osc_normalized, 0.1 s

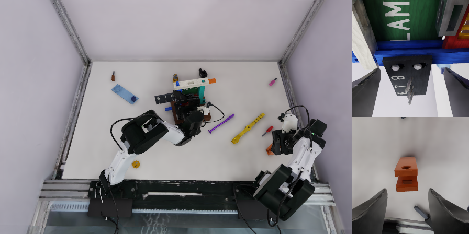R 174 -406 94, 50 8 -87, 17 -99 1, 55. L 393 35 141, 98 21 -4, -4 -2 -100, 86. Camera -185 27 990, 49 1 -87, 1 -100 -1

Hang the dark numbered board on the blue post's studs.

[0.000, 0.000, 0.000, 0.000, 0.000, 0.000, -0.27, 0.000, 0.000, 0.000, 0.000, 0.000, 0.000, -0.98]
